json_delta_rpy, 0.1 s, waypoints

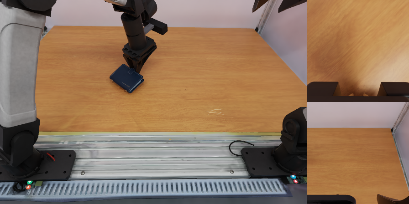R 337 -311 253, 76 -2 -65, -2 -100 1, 72. L 345 74 34, 20 -17 -96, -71 -71 -3, 18. Camera -196 31 425, 70 -3 -71, -3 -100 2

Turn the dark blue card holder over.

{"right": {"position": {"x": -0.1, "y": 0.0, "z": -0.2}}, "left": {"position": {"x": -9.5, "y": 10.1, "z": 14.3}, "rotation": {"roll": -9.8, "pitch": -7.9, "yaw": 0.4}, "grip": 0.18}}
